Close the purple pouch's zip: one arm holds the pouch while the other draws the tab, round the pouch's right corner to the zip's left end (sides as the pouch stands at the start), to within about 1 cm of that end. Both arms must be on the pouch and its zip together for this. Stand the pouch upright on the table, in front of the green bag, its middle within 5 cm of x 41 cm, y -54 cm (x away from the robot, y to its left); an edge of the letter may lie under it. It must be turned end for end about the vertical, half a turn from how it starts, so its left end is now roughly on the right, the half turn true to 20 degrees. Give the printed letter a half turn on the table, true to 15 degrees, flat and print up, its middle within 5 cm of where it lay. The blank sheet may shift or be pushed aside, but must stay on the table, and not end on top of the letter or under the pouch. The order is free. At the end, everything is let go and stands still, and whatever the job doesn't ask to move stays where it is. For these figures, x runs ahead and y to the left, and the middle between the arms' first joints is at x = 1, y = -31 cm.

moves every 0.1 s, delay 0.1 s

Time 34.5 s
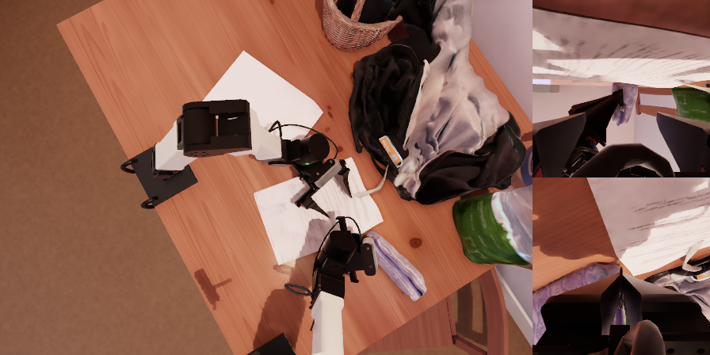C583 R560723239562570535480471594002 L544718257563532429574503567077

R497498500503514518500
R497499500503514518500
R497500499502514518500
R497499499502514518500
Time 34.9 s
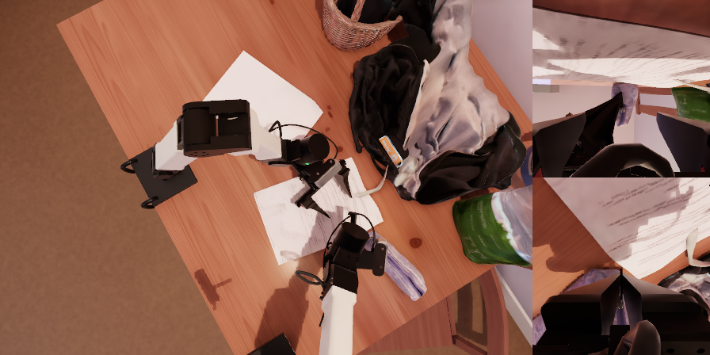C583 R559722240550582529503465594002 L544718257563532429574503567077

R497498499502514518500
R498498500502513518500
R498498500502513518500
R498498500502514518500
